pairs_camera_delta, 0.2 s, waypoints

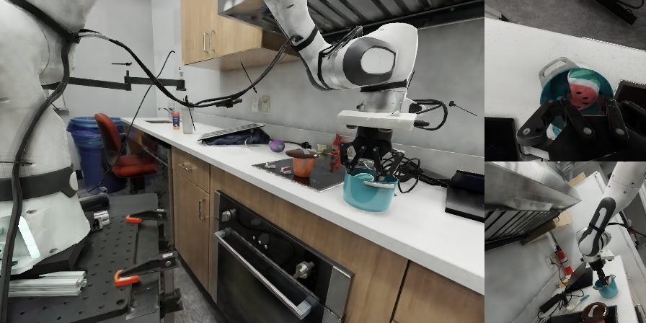R 306 53 547, -5 96 27, -75 -22 62, 51. Camera 233, 5 -96 -26

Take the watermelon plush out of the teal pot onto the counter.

position x=-7 y=-37 z=-13 rotation rx=-0.6 ry=+0.1 rz=+0.4 grip=-40
